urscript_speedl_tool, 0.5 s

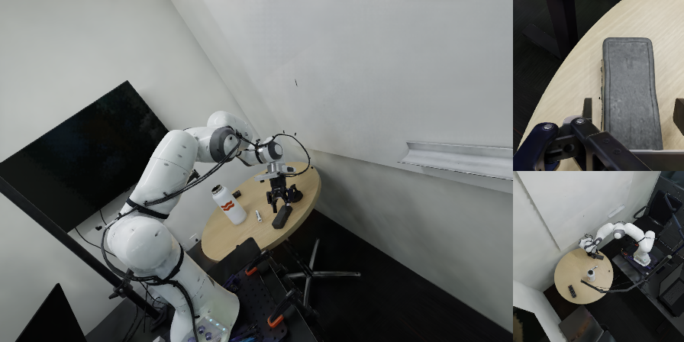R -252 613 956, -36 75 -55, -84 0 54, 70. Camera 647, -23 36 91, 85 53 0

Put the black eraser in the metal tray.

speedl(in_tool([-0.004, -0.001, 0.025, 0.00, 0.00, 0.00]), a=5)
rq_move(49)
